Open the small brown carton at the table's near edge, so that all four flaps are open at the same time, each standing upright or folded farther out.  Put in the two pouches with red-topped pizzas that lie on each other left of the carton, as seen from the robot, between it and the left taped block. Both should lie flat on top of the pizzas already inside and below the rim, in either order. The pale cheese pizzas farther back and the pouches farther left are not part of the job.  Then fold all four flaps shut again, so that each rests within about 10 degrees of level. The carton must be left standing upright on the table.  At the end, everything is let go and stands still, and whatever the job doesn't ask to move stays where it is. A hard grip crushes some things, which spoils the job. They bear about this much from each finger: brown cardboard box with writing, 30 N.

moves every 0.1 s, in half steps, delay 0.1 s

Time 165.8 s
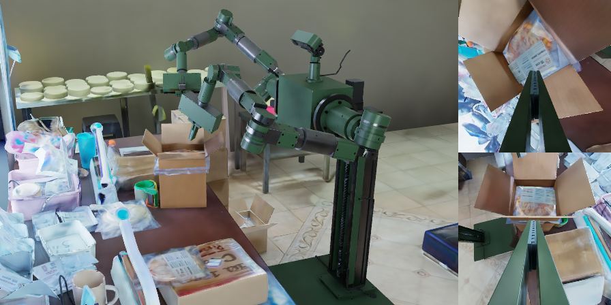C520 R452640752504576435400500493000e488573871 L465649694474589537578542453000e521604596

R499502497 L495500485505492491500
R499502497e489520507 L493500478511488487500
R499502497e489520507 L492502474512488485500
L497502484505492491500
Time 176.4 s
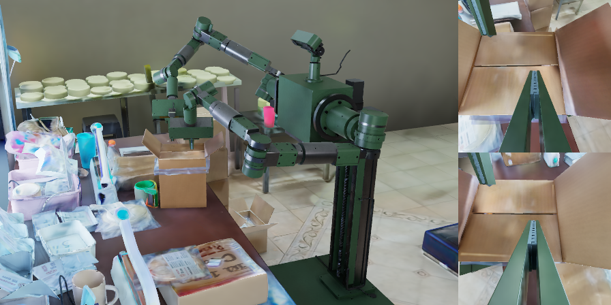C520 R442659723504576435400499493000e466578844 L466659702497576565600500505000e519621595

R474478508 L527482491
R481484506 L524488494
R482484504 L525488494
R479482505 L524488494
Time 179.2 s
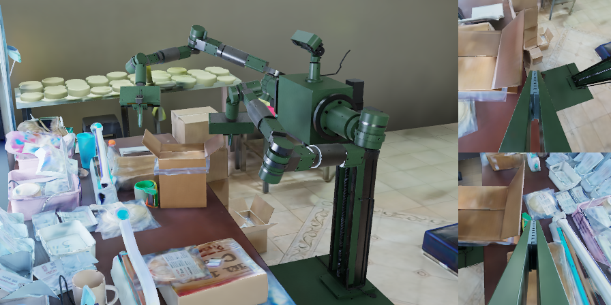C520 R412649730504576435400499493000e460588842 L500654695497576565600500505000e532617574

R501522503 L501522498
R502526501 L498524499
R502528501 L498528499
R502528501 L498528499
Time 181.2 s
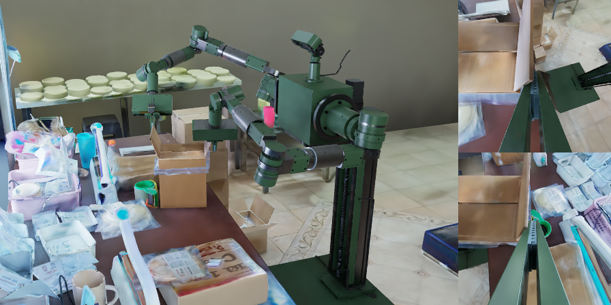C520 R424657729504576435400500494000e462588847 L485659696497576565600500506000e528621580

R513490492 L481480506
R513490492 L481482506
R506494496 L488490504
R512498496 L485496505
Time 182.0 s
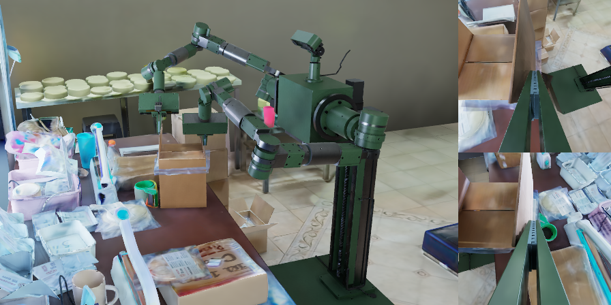C520 R431655726504576435400500494000e464585847 L476655699496576565600500506000e524619586

R527500491 L473500509
R519500494 L481500506
R517504494 L483506505
R522510493 L478510507
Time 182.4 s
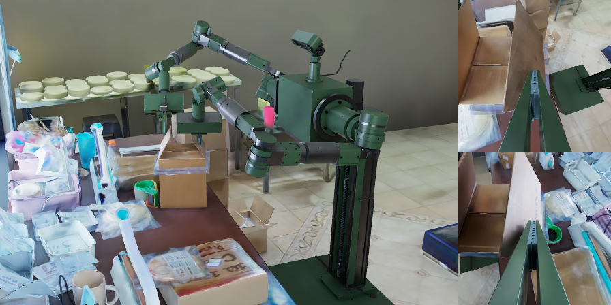C520 R436655724504576435400500494000e464583847 L471655701496576565600500506000e522619590

R524510494 L476510508
R524510494 L478510507
R524510492 L478512507
R517508494 L483508505
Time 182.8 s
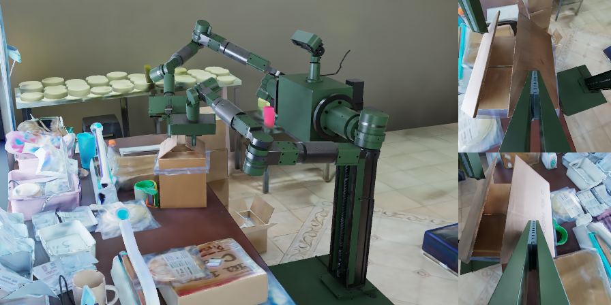C520 R441657723504576435400500494000e465582846 L466657702496576565600500506000e520619594

R515512495 L485512505
R515518495 L485516507
R515522493 L485520507
R515522493 L485518507
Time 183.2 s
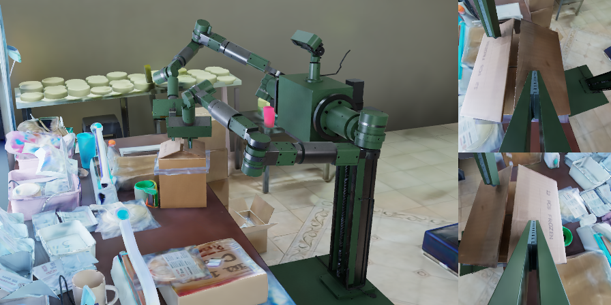C520 R445660721504576435400499494000e464582845 L463660703497576565600500505000e518621596

R510514497 L492510505
R503512499 L497512501
R500514500 L500516500
R500510500 L501510498
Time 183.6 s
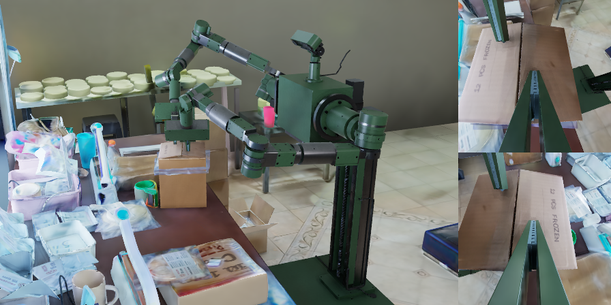C520 R446663721503576435400499494000e464582845 L461663704497576565600500505000e518622598

hold
R487462519500500500540 L514464479500500500540
R474424537500500500540 L526428463500502500540
R470414547500502500540 L526414452500500500540
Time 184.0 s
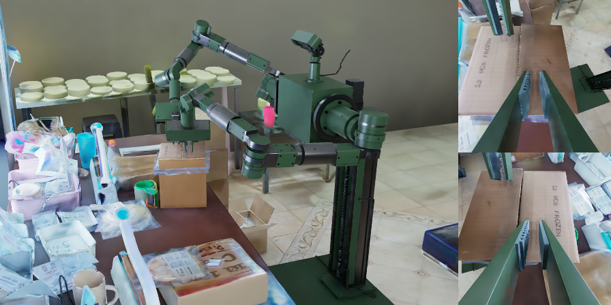C520 R446661724505577436400500492023e465582846 L463660701497576565600500505023e519621595

R471416549500502500540 L525418449500500500540
R473418550500500500536 L525418449501500503536
R473418550500500500518 L525418448499500502518
R485452529 L513452469
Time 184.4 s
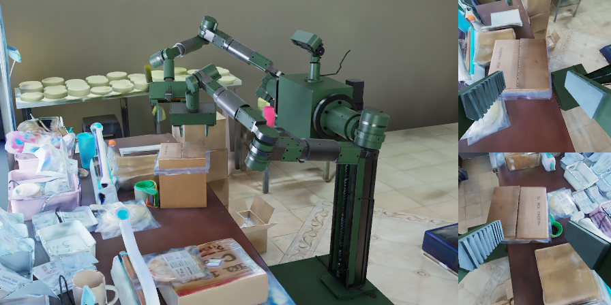C520 R440643734505577436400500493084e471579855 L468642691497576565600500505084e523613588

R496488505 L503488492
hold
hold
hold
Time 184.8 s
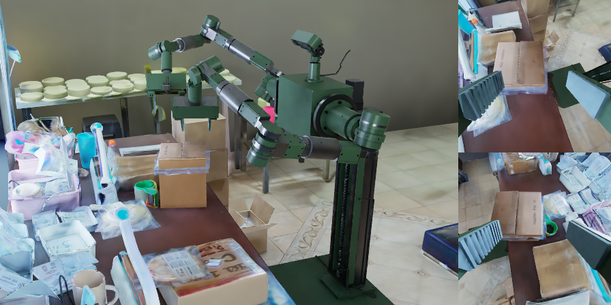C520 R438637736503576435400500494086e473578857 L470637688497576565600501504086e525610586

hold
hold
hold
hold
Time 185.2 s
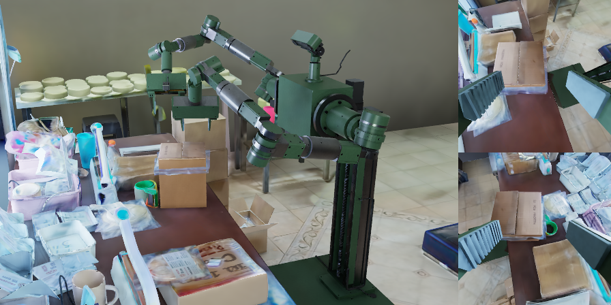C520 R438637736503576435400500494086e473578857 L470637688497576565600501504086e525610586

hold
hold
hold
hold
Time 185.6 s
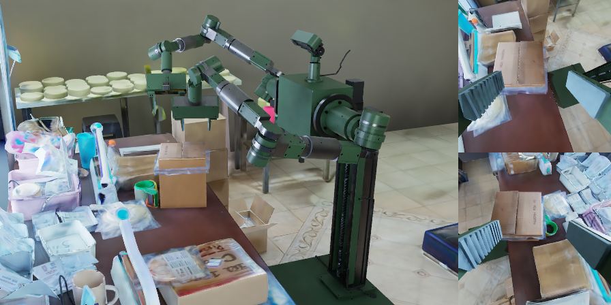C520 R438637736503576435400500494086e473578857 L470637688497576565600501504086e525610586

hold
hold
hold
hold
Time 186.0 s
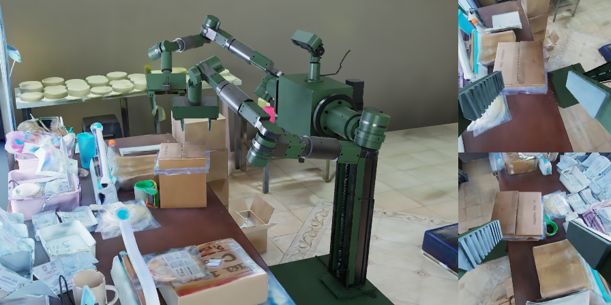C520 R438637736503576435400500494086e473578857 L470637688497576565600501504086e525610586

done
